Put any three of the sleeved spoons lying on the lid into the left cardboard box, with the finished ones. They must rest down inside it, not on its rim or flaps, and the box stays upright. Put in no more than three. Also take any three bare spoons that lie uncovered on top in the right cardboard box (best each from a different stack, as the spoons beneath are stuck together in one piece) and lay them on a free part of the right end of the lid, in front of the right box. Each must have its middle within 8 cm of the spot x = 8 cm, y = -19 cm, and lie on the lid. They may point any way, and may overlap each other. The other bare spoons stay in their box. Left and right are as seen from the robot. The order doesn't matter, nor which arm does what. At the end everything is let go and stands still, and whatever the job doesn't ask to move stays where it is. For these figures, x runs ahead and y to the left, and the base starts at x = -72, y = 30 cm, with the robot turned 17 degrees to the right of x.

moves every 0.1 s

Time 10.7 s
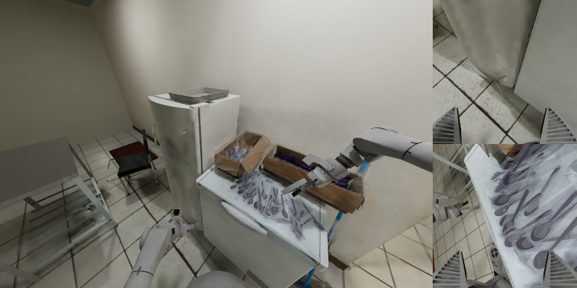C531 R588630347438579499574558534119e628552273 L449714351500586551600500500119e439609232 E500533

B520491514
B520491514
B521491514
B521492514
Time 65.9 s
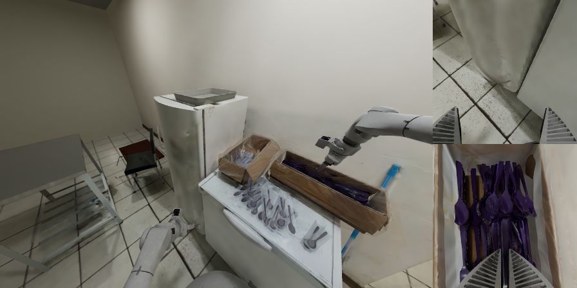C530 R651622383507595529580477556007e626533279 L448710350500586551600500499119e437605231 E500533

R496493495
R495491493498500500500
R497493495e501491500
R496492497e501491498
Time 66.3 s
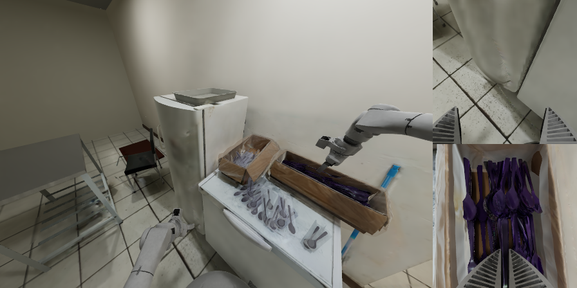C530 R649620380507596527579478557007e627531278 L449710350500586551600500499119e437605231 E500533

R493484501501499500500
R495490499
R497493495
R495491493498500500500
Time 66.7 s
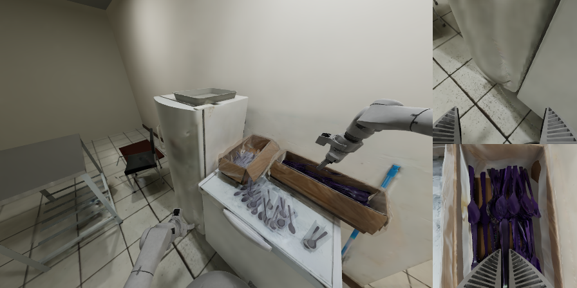C530 R647616380507596527579478558007e627529277 L448710350500586551600500499119e437605231 E500533

R497493495
R496492497
R494491494499499499500
R496493495
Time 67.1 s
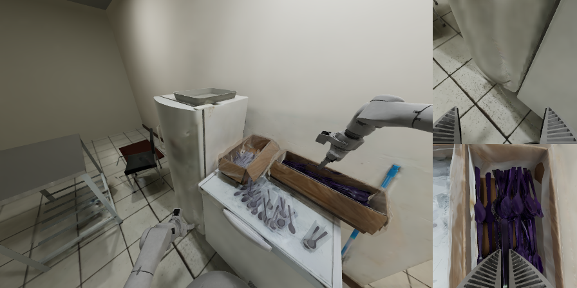C530 R645613378507596526578478559007e627528276 L448710350500586551600500499119e437605231 E500533

R496492496
R495491494499500500500
R497494495e500491499
R497493495499500500500e500491499
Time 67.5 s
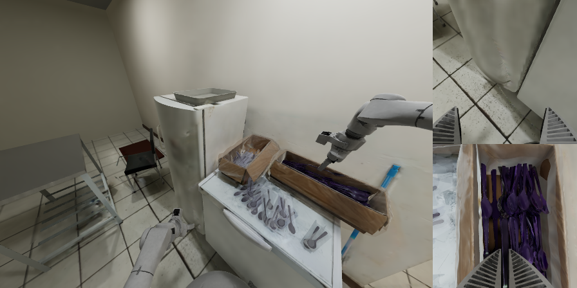C530 R643612375507597523578480559007e628526275 L448710350500586551600500499119e437605231 E500533

R494482501
R494489500
R499496499
hold
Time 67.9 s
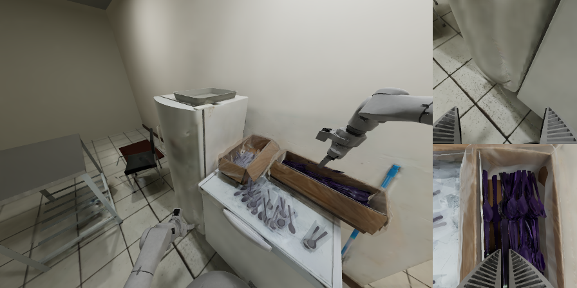C530 R641608375507597524578479560007e628525275 L448710350500586551600500499119e437605231 E500533

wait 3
R494504499498497499500e499499503
R476516496495488499500e498498506
R453531488490477498500e497497508
R435542476486468498500e495496510
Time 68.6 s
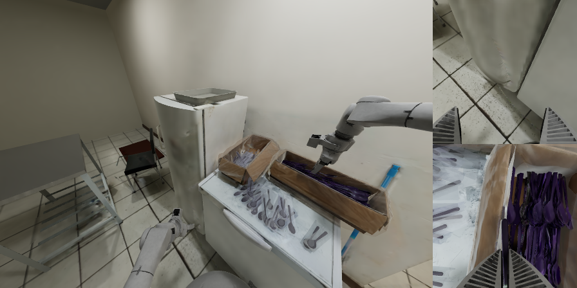C530 R629618370505599514562485577007e627524277 L448710350500586551600500499119e437605231 E500533

R426551456482461500500e495495511
R427555432478457501500e495493511
R437550412475457502500e494492512
R452540398473459503500e494491512
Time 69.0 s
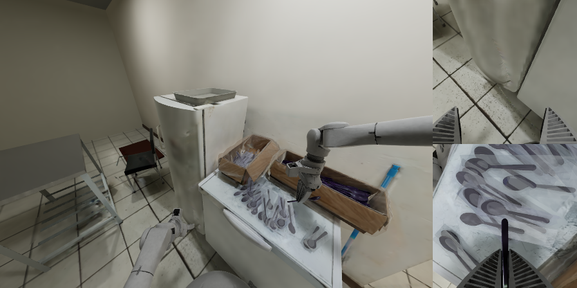C530 R603640338504598482509518598007e625522281 L448710350500586551600500499119e437605231 E500533

R469527395473463503500e494491511
R484514404475469502500e494491510
R494505424480477502500e495493508
R498501453488486502500e498495504
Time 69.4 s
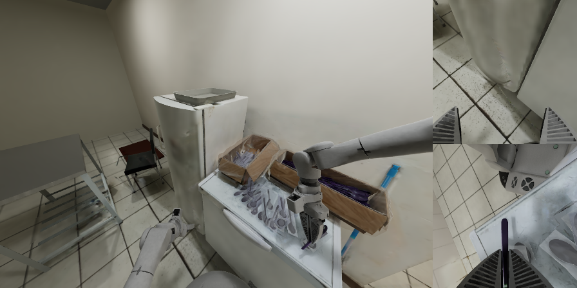C530 R598646302513588455472547584007e623519284 L448710350500586551600500499119e437605231 E500533

R499500481496494501500e499497501
R499499497
hold
hold
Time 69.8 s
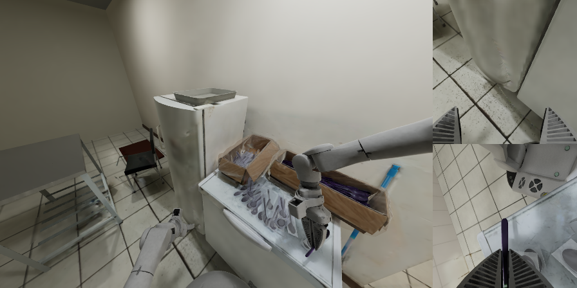C530 R598646299515587453469549582007e624518284 L448710350500586551600500499119e437605231 E500533

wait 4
R504502500501500503500
R509505500502501506500
R510506502503502507500
R509505503503501507500
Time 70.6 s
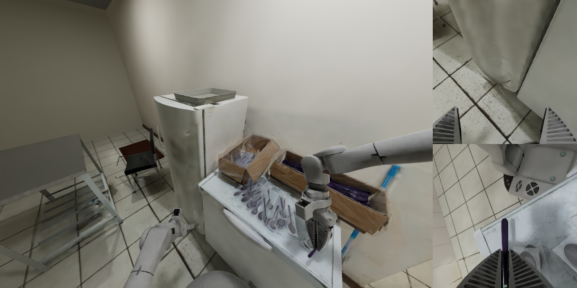C530 R601648299508589456466544583007e627519278 L448710350500586551600500499119e437605231 E500533

R509505503503501508500
R510506503504501508500
R510506502504502507500
R509505503503502507500
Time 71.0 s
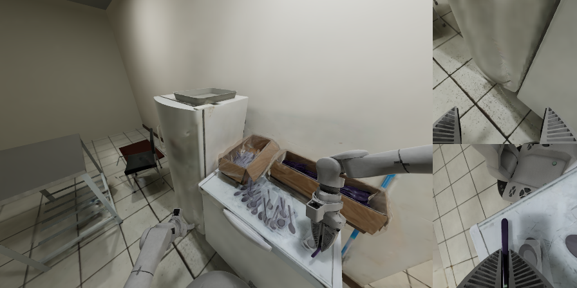C530 R606650299498591460463537585007e630523269 L448710350500586551600500499119e437605231 E500533

R510505503503501508500
R511506501503501508500
R510506501503501507500
R511506502504501507500
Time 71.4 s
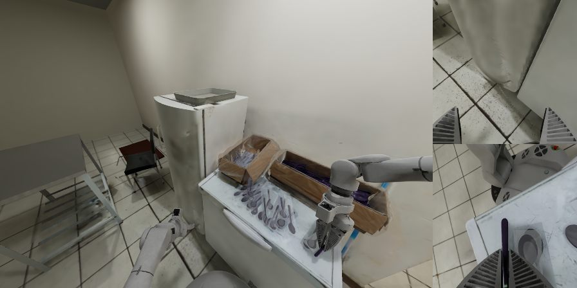C530 R610653300488592464460529587007e631526263 L448710350500586551600500499119e437605231 E500533

R511506501503501507500
R510506501503502507500e500506495
R508508500502502506500
R506508499501501504500
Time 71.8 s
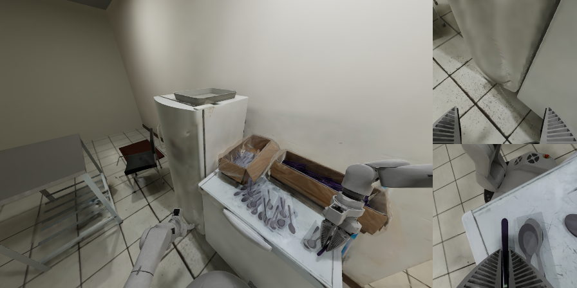C530 R614655301480593468459522589007e631529260 L448710350500586551600500499119e437605231 E500533

R503509498
R500509497
R499505498500500500514
R499502499500500500514
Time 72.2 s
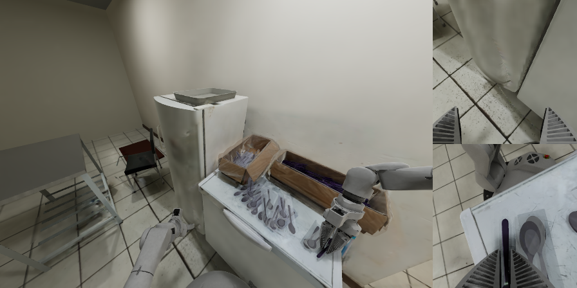C530 R614658300479592468458521588015e631529262 L448710350500586551600500499119e437605231 E500533

R500501500500500500509
hold
hold
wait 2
R500494500
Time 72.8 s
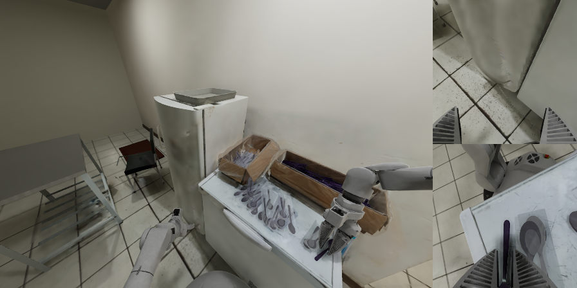C530 R615658300479592468458521588020e631529261 L448710350500586551600500499119e437605231 E500533

R499488500
R497486501499500499500
R495487502499500497500
R491490500498500494500e500495498
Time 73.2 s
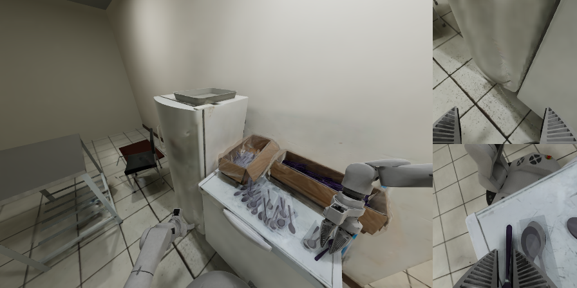C530 R613653300482592466459524588020e631528260 L448710350500586551600500499119e437605231 E500533

R488492502498500492500
R488493500497500492500
R490494498496499492500
R493496499498499495500
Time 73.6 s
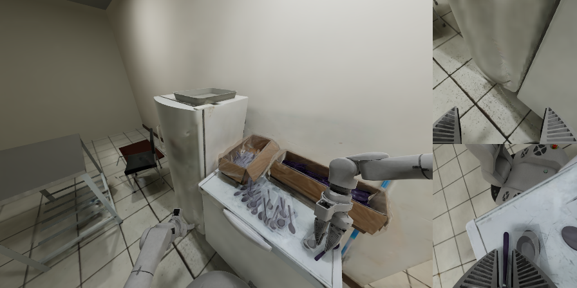C530 R608650301491593463461531587020e631524264 L448710350500586551600500499119e437605231 E500533

R494497497497500495500
R493496497497500494500e496488517
R493497497497499494500
R494497497498499495500
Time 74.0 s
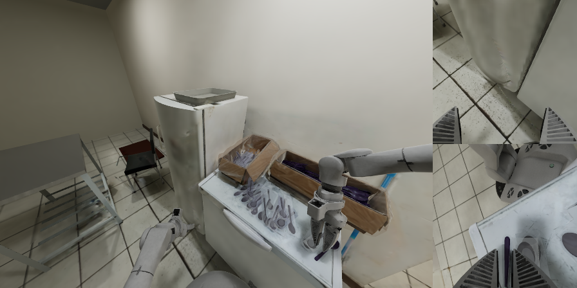C530 R605649300498592460463537585020e630521269 L448710350500586551600500499119e437605231 E500533

R494497498498500495500
R493497498498500496500
R495498497498500496500
R496498497498500496500
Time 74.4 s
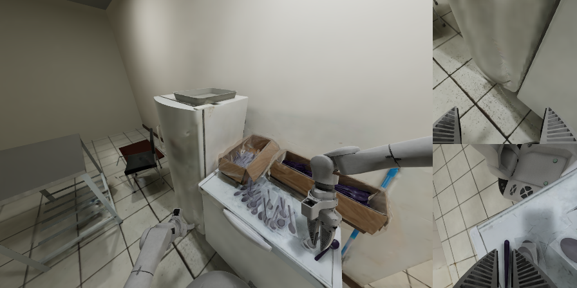C530 R603648300503591458465540585020e628519274 L448710350500586551600500499119e437605231 E500533

R496498497498500496500
R496498497498500497500
R497498497498500497500
R497498497498500497500
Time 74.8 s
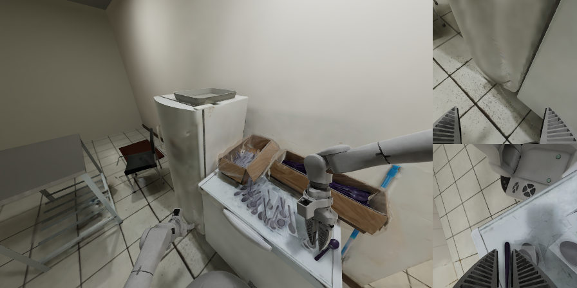C530 R601647300507590457466543584020e627518278 L448710350500586551600500499119e437605231 E500533

R497498497498500497500
R498499497
R499499497
R498498497499500498500
